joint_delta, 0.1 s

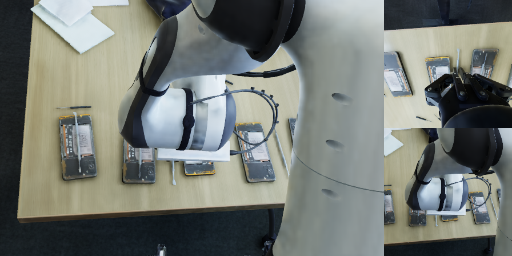R joints 10 35 -1 -141 13 176 -3, 439 50 14, 0 0 -100, 2 100 0, 16. Camera -32 211 850, 53 -21 -82, -9 -98 19

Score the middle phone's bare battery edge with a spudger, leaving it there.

R498506502504501501500500
